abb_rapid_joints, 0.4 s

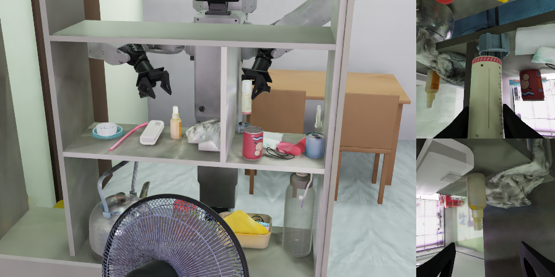R joints -86 -85 85 140 80 31 12, 454 -152 528, 59 62 -52, -69 72 6, 64. L joints -10 129 14 -150 -43 -3 33, 404 152 520, 67 -28 -68, 39 92 0, 34. Camera 2165 284 1066, -92 -14 -37, -16 99 0
T_ROB_R: MoveAbsJ [-85.9,-85.0,84.9,139.8,79.9,30.6,12.1], vmax, fine, tool0;
T_ROB_R: g_MoveTo 64.3;
T_ROB_L: MoveAbsJ [-10.5,129.0,14.2,-150.2,-42.5,-2.9,33.0], vmax, fine, tool0;
T_ROB_L: g_MoveTo 33.9;

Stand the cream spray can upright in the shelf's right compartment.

T_ROB_R: MoveAbsJ [-82.5,-86.5,87.7,141.7,95.3,18.8,-10.1], vmax, fine, tool0;
T_ROB_R: g_MoveTo 52.1;
T_ROB_L: MoveAbsJ [-11.3,128.3,17.1,-147.8,-55.1,-11.8,14.1], vmax, fine, tool0;
T_ROB_L: g_MoveTo 21.8;
